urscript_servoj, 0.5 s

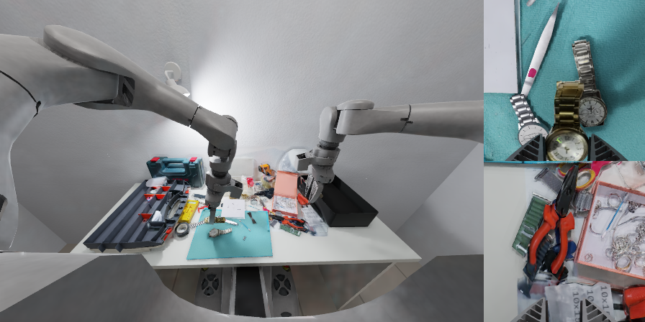R joints 18 -68 -106 -124 11 -57 78, 189 -269 155, 0 0 -100, 100 -4 0, 26. L joints -29 23 126 -113 -76 69 -23, 145 151 78, -2 21 -98, -100 -2 1, 36. Base. Camera -238 24 585, 86 0 -50, 0 -100 0
servoj([0.3151, -1.1941, -1.8535, -2.1708, 0.1904, -0.9905, 1.3679]) # right
rq_move(199) # right
servoj([-0.5048, 0.4037, 2.1948, -1.9735, -1.3322, 1.2030, -0.3968]) # left
rq_move(178) # left
set_base([0.000, 0.000, 0.0000])

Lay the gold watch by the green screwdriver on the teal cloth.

servoj([-0.5094, 0.3456, 2.1629, -2.0219, -1.7619, 1.2369, -0.0122]) # left
rq_move(194) # left
